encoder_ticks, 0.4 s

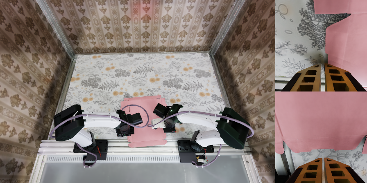R joints 56 76 36 -49 -1 -36, 104 -148 29, -1 3 -100, 100 2 -1, 0. L joints -69 87 41 -44 0 -74, 77 98 12, 0 0 -100, 8 -100 0, 0. Camera -169 0 946, 50 3 -86, 0 -100 -3
2688,2908,2457,1493,2033,1642,0,1261,3033,2513,1552,2046,1207,0

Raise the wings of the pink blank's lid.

2684,2910,2422,1520,2041,1629,0,1261,3033,2513,1552,2046,1207,0
